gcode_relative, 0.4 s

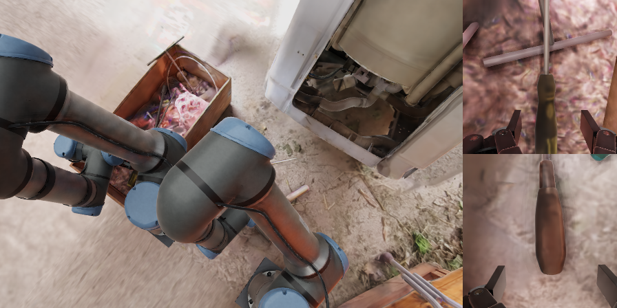R 178 128 66, 2 8 -100, 26 -96 -7, 88. L 56 448 133, 23 -23 -94, 18 -94 28, 61. Camera 76 1 1232, 20 15 -97, 60 -80 0

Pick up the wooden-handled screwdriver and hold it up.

T1 G91 G1 X0.7 Y0.8 Z0.5 A0.2 B-0.1 C0.0 S86.5
T2 G91 G1 X0.0 Y0.0 Z0.0 A0.0 B0.0 C0.0 S60.3
